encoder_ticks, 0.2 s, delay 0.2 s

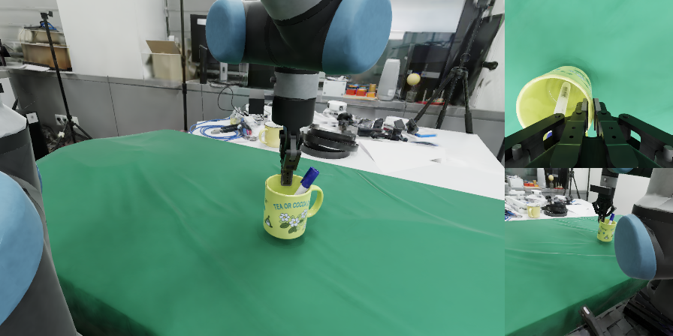R joints -207 -85 127 -133 -90 -140, 445 -79 118, 1 0 -100, 92 39 1, 6. Camera -22 -206 352, 83 36 -42, 41 -91 4
-311,1086,3492,539,1025,450,6

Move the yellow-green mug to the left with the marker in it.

-226,1073,3508,541,1026,200,0
